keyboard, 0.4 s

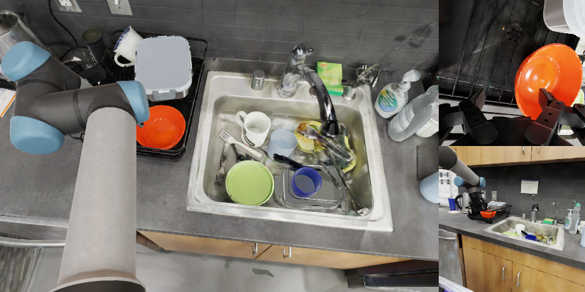R -243 641 374, 35 93 7, 92 -36 18, 74. Camera 753, 0 89 45, 100 0 0

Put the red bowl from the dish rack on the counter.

> d4 f6 w1 x44
